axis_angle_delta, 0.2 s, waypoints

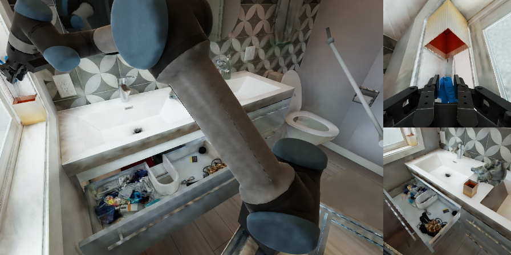R 722 581 304, 50 49 -71, -70 71 -1, 23. Camera -154 398 522, 71 -44 -55, -53 -85 0

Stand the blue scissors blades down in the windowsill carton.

position: 0.6 0.4 -3.1; rotation: -0.02 -0.65 0.76 0.1; gripper: 0.0
